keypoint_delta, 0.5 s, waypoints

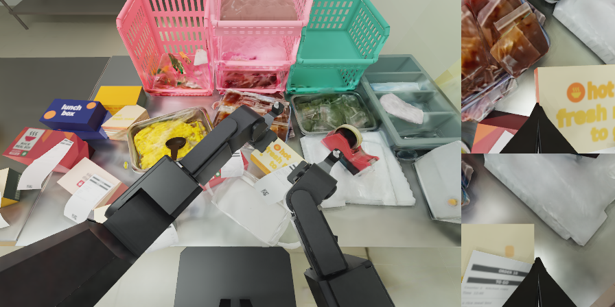R 227 531 199, 27 91 32, 70 5 -71, 0. L 103 510 328, 36 91 22, 65 -7 -75, 0. Base. Camera 626, 0 87 49, 100 0 0

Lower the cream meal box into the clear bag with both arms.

R459459469502491517504491520 L447469457505492520502492518 B500500500
